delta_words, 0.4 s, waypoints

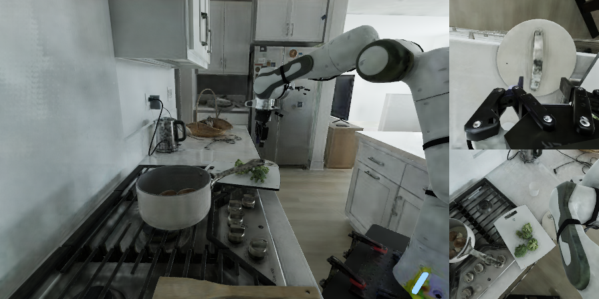R 174 299 1048, -4 100 0, 10 1 -100, 61. Camera 421, 1 30 95, 100 -2 0

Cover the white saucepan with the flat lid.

R left 3 down 1 near 1 tipnear 1 open 1
